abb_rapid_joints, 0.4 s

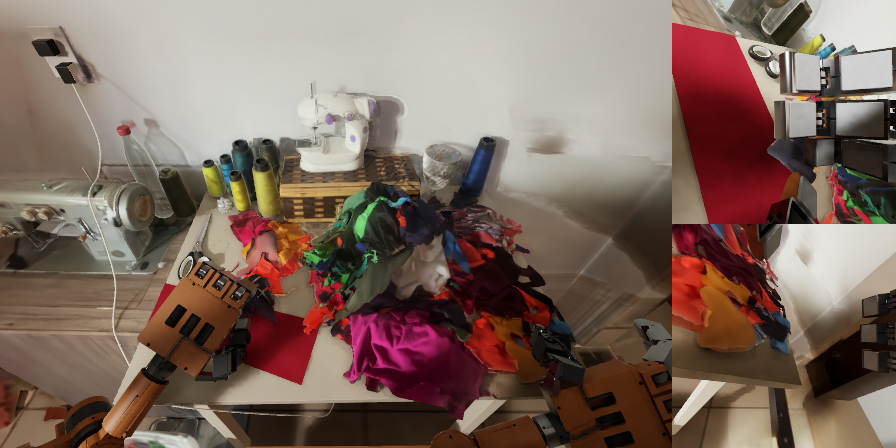R joints 93 -90 -129 -85 -109 117 122, 350 -429 101, 77 1 -64, 31 87 38, 114, tips -129 -30 147, -227 -162 111, -203 -195 108, -175 -220 96. L joints -93 -46 -34 99 -47 51 -134, 441 208 62, 41 10 -91, 87 25 42, 0, tips -138 70 116, -120 90 110, -66 84 93, -45 108 83. Torso joints 599. Base. Camera 83 0 679, 71 0 -70, 0 -100 -1
T_ROB_R: MoveAbsJ [93.0,-90.2,-128.9,-84.7,-108.8,117.3,122.1], vmax, fine, tool0;
T_ROB_R: g_MoveTo 114.0;
T_ROB_R: Set_thumb [-128.9,-29.8,147.3];
T_ROB_R: Set_index [-226.6,-162.5,110.9];
T_ROB_R: Set_middle [-203.5,-194.7,108.1];
T_ROB_R: Set_ring [-175.4,-220.5,95.7];
T_ROB_L: MoveAbsJ [-92.5,-46.2,-33.6,99.3,-46.8,50.6,-134.3], vmax, fine, tool0;
T_ROB_L: g_MoveTo 0.0;
T_ROB_L: Set_thumb [-138.5,70.2,116.5];
T_ROB_L: Set_index [-119.8,90.3,110.3];
T_ROB_L: Set_middle [-66.4,83.9,93.4];
T_ROB_L: Set_ring [-44.7,108.0,82.9];
Set_torso [599.0];
Set_base [0.0,0.0,0.0];

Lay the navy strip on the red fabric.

T_ROB_R: Set_index [-226.4,-162.3,111.2];
T_ROB_R: Set_middle [-202.7,-194.2,108.7];
T_ROB_R: Set_ring [-175.1,-220.2,96.0];
T_ROB_L: MoveAbsJ [-91.4,-45.7,-32.0,103.0,-47.5,44.6,-132.2], vmax, fine, tool0;
T_ROB_L: Set_thumb [-138.6,70.3,116.4];
T_ROB_L: Set_index [-119.8,90.4,110.7];
T_ROB_L: Set_ring [-44.7,107.8,82.8];
